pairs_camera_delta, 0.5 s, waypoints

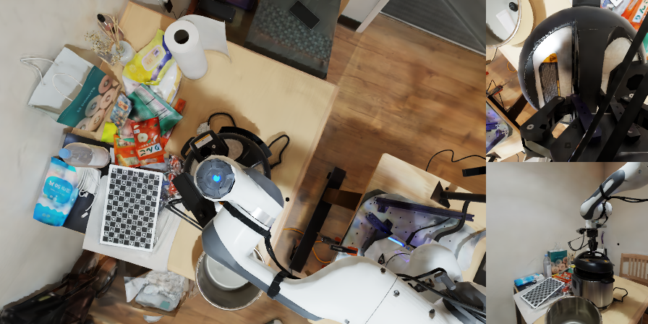R -47 40 894, 0 3 100, -56 -83 3, 30. Camera 1238, 0 -4 -100

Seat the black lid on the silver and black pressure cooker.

position x=-5 y=+6 z=+22 rotation rx=+4.7 ry=+4.2 rz=-0.4 grip=-30
